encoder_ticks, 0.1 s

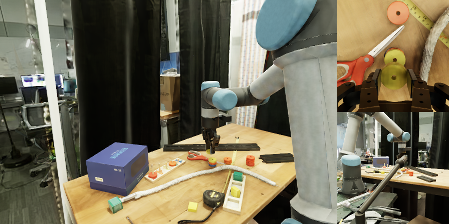R joints -213 -74 106 -122 -90 86, 531 -189 86, 0 0 -100, -88 48 0, 33. Camera 79 500 466, 70 -67 -24, -70 -71 -5
-377,1208,3258,655,1022,3023,33

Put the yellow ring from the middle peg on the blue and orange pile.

-392,1225,3281,617,1022,3008,15
